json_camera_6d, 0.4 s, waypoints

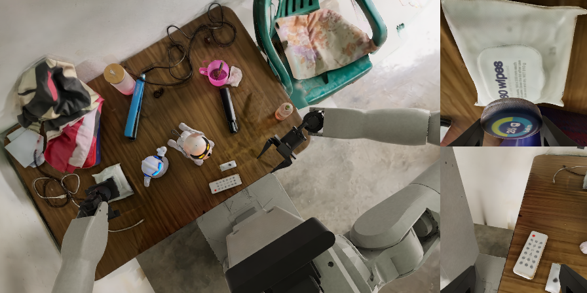R 159 58 1114, -69 68 26, -69 -73 6, 64. L -421 143 1216, -13 -24 96, -93 36 -4, 44. Camera 1314, 0 -8 -100
{"right": {"position": [0.159, 0.058, 1.114], "rotation": [-0.228, 0.132, -0.965, -0.686, -0.725, 0.063], "gripper": 0.064}, "left": {"position": [-0.421, 0.143, 1.216], "rotation": [0.338, 0.902, 0.268, -0.932, 0.360, -0.038], "gripper": 0.044}}

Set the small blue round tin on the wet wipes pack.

{"right": {"position": [0.159, 0.058, 1.114], "rotation": [-0.228, 0.129, -0.965, -0.685, -0.726, 0.065], "gripper": 0.065}, "left": {"position": [-0.423, 0.146, 1.241], "rotation": [0.333, 0.906, 0.260, -0.934, 0.354, -0.037], "gripper": 0.000}}
